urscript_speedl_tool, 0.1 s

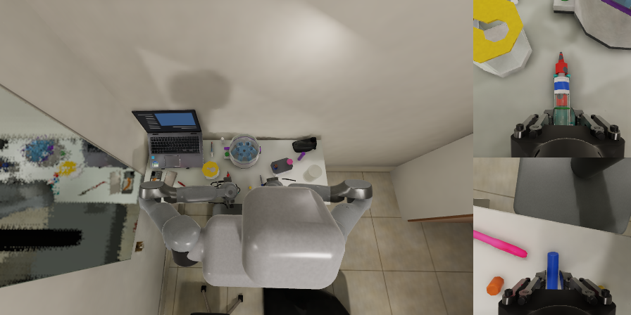R 150 1281 262, -4 98 17, -99 -1 -16, 23. L -66 1275 292, -4 94 34, 99 0 13, 28. Camera 1296, -2 93 36, 100 2 0

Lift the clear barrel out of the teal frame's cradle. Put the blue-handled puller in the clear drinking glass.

speedl(in_tool([0.000, 0.000, 0.000, -0.02, -0.05, 0.00]), a=5) # right
rq_move(255) # right
speedl(in_tool([0.000, 0.004, -0.003, 0.00, 0.00, 0.00]), a=5) # left
rq_move(255) # left
